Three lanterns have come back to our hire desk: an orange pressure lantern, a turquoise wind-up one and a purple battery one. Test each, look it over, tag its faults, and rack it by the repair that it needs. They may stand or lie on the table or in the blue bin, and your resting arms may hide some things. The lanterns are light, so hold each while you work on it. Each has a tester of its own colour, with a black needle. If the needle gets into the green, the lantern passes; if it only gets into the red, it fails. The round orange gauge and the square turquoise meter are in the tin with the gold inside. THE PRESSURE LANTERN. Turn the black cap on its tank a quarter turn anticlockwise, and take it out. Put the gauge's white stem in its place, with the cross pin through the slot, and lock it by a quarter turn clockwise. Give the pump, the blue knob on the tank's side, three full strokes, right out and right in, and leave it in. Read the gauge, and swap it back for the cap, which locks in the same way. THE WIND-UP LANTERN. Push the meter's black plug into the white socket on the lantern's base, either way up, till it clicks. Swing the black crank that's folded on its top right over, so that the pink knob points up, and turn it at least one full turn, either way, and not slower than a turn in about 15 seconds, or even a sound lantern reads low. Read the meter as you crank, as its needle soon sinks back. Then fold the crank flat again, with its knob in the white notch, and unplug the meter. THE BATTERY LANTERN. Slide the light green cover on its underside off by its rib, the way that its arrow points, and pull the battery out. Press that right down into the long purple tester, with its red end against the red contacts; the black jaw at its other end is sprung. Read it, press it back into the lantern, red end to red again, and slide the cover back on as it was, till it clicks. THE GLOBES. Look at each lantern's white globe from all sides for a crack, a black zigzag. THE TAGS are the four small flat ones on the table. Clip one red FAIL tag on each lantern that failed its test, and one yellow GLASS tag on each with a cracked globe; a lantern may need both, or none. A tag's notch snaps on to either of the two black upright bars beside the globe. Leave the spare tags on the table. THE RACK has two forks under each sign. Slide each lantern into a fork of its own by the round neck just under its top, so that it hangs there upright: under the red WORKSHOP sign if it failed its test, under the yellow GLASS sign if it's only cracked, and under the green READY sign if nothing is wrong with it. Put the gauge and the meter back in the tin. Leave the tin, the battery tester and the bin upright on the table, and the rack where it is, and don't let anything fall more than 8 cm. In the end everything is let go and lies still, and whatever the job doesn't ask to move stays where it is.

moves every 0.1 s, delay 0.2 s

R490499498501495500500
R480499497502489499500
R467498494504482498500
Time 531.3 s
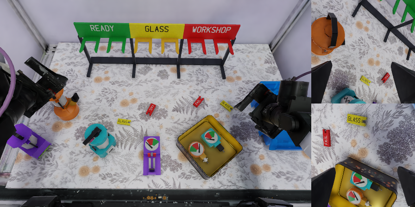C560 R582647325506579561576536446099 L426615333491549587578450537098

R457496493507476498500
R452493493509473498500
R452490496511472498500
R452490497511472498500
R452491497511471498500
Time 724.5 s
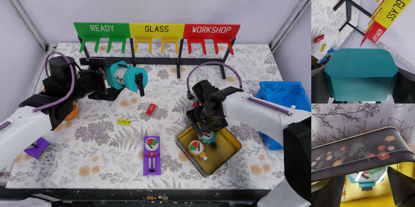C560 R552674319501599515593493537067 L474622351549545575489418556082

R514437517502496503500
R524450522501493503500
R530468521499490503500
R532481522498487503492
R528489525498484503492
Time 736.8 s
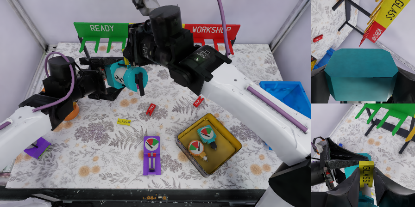C560 R482598353436533570577529557021 L474621351549544575488418556082

R491486495503497505490 L500505499
R492489495502497504490 L500507499
R493490495501497504490 L500508499497501502490
R493491494501497503490 L500508499497501502490
R493491494501497503490 L500508499497501502490
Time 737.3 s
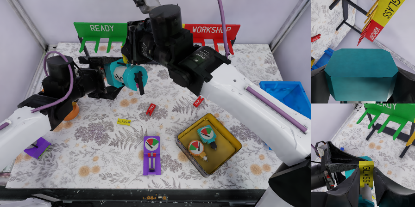C560 R481596353436529571577530557021 L474620351549542576487417554082

R491486497501497503490 L500508499497501502490
R489481500501497503490 L500508499497501502490
R487476502501497503490 L500508499497501502490
R485472504501497503490 L500508499497500502490
R487482508 L499509500497500502490
R500511524496504492490 L500505502
R509540533492507487490 L500502503
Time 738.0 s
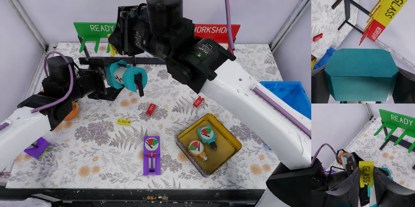C560 R474579348427516567568535565021 L474621350549544575489418556082

R513556533490508484490 L500499503
R517559530490509483490 L500496502
R518552528491508485490 L500494502
R519549528492509485490 L500494502
R520548529492509486490 L500495502
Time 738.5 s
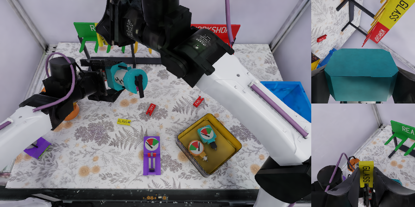C560 R470573348425513565564536567021 L474623350549547574490419558082

R517545526493508486490 L500495502
R515534519495506489490 L500495501
R510519508497504492490 L500495501
R505503499500501496490 L500495501
R502495496 L500495501
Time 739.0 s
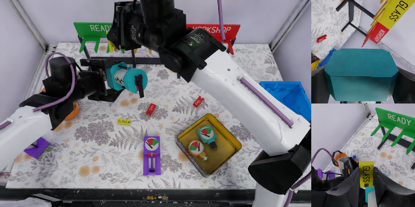C560 R474586355431525568572534561021 L474623350549547574490419558082

R501493497 L500496501
R500494497 L500497501
R500494497 L500498500
R500494497
R501494498
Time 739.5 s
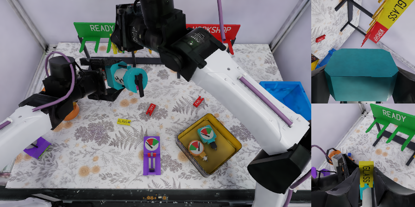C560 R475587355433528569574532560021 L474622351549546574490419557082

R501494498
R501494498
R501494498
R501494498
R501495498
R500496498
R500498499
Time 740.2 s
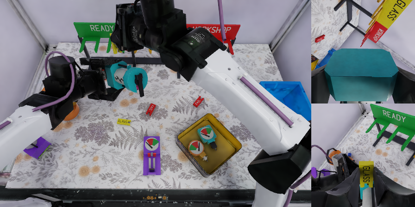C560 R475586355433527569574532560021 L474622351549545575489418557082

hold
R498503501
R498504501
R498504501
R501510501498501499490
R503516501497502498490
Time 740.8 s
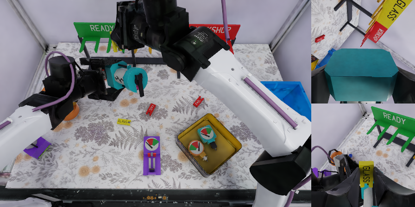C560 R476585355432526569573532560021 L474622351549545575489418557082

R505521498497501498490
R507519496
R506508496
R505500495
R503498496502501502490
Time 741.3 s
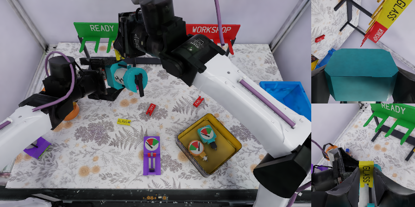C560 R476593354433531568574531559021 L474622351549545575489418557082

R504503495
R503503497
R504505499
R504505499
R505507498
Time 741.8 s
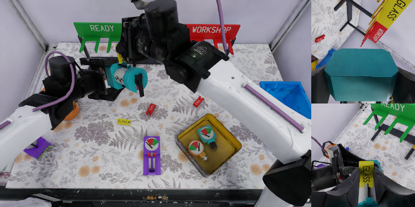C560 R478593352433529568574531559021 L474622351549545575489418557082

R505506497
R504502499
R502499500
hold
R502501501
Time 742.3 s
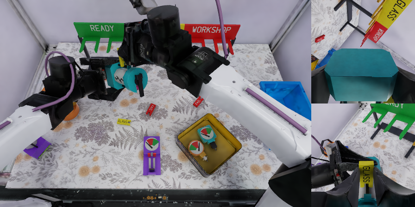C560 R479595351433529568574531559021 L474622351549545575489418557082

R502501501
R502502500
R501502500
hold
hold
hold
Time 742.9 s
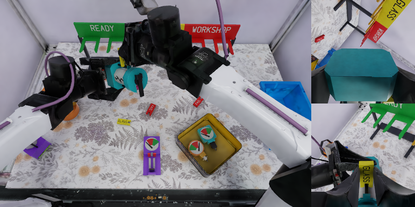C560 R479596351434529569575531559021 L474622351549545575489418556082

hold
R500501499
R501503499499499499490
R501503499
R501503499
R500503498
R500503498
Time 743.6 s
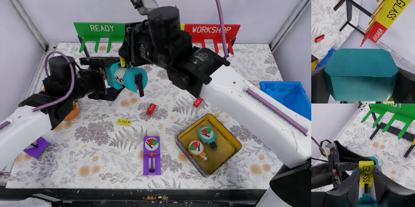C560 R479596351434529569575531558021 L474622351549545575489418556082

R501509494498499498490 L500497502501499499490
R502516489498498497490 L499493503502499498490
R502521487497498496490 L499489505504498498490
R501527487494498494490 L498485507505498497490
R499532488492497492490 L496482508506497496490
R497535490491497492490 L496479509506496496490
R498534490492497492490 L496480508506497496490
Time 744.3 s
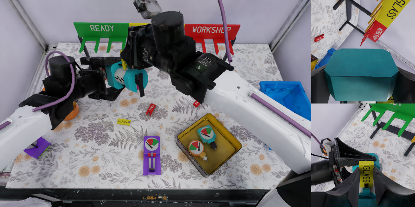C560 R481596349434528570575532558021 L475621351549545575489418556082

R498534490492497492490 L497480508506497496490
R498528492493498493490 L497485507505497497490
R498523494494498494490 L498488505504498498490
R498519495495498495490 L498491504503498498490
R498519495496498495490 L497491504502498498490
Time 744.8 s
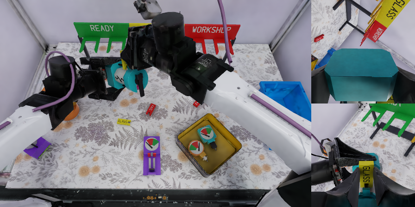C560 R481596349434527570575532559021 L475621351549545575489418556082

R497516496496498496490 L498494504
R498513497497499496490 L498495503501499499490
R498510497498499497490 L498498502
R498507498499499498490 L498500501500499500490
R498505499 L499501500
R498505499 L498501500
R497505499 L498501501
R498505499 L498501501
R498505499
R498505499 L499501500
R497505499 L499501500
R498505499 L498501501
R498505499 L499501500
R498504499
R498504499
R497503499
R497503500
R497504500
R498504501
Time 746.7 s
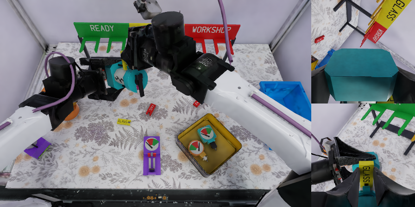C560 R481596349434528569575532558021 L474622351548545575489418556082

R498504501
R498504501
R498504501
R499503501
R499503501
R499502501
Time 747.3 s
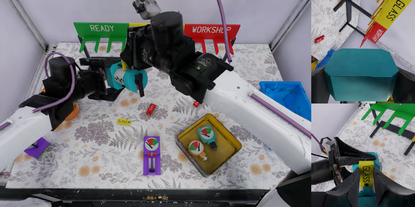C560 R481597349434529569575531559021 L474622351548545575489418556082

hold
hold
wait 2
R501501499500500500519
R501501500500500500519
R501501500500500500518
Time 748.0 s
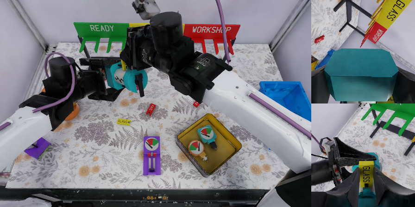C560 R480597349434529569575531559021 L474622351548545575489418556082

hold
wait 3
R506490499
R511481498
R513470493505503501500
R514457488510504503500
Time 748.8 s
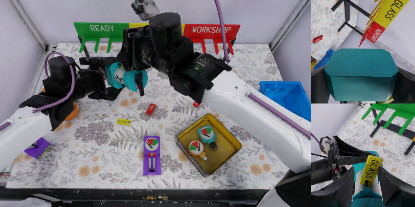C560 R480598349434530569575531559039 L474621351548544576488418555082

R511447483516506506500
R511442480520508508500
R507445478522510510507 L497501501494502499490
R505451481522512511507 L495501502490503498490
R506461485521514513517 L491499504485505496490
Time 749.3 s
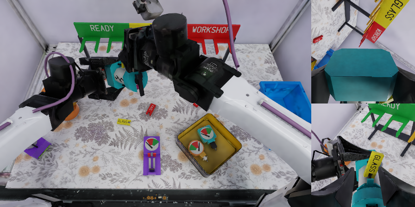C560 R482591344436524573577526559040 L474622351548544576488418556082

R508467486520515514512 L488499506481505494490
R510475486519516516522 L486506506476506493490
R510477485519516518514 L488513502472506492490
R510490482517516520528 L489513500471506489490
R509498483515516521519 L491511498472506487490
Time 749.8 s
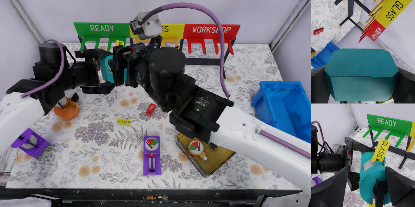C560 R480588337443503582581520555065 L471617353554552567488427567082

R510495488511513518513 L494509496478505489490
R511490492510512518511 L498511494483504492490
R511491496508511517510 L502512492488503494490
R508503495506510514507 L502510494491502495490
R504511494504508511500 L501508498493502496490
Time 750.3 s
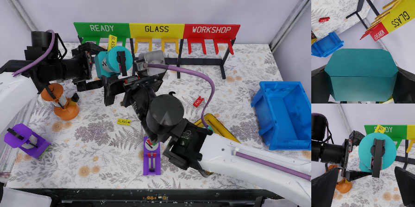C560 R481592330457482588584527547097 L468618354561560552485444581082

R504509495503507509500 L501508498493501497490
R504503499503506509500 L500508499494501498490
R503499503503505508500 L499505500496500498490
R501500505502504507500
R500504505501504506500 L499498501
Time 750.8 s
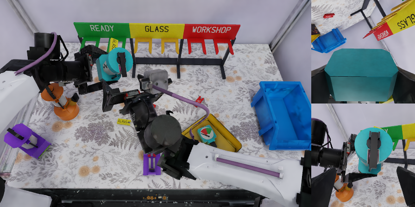C560 R481597328464476590585532542097 L468620353563561548485449585082

R499504505501504505500 L500498501
R499503505501503505500
R499499503501502504500
R500495501501501504500
R501493501501501504500
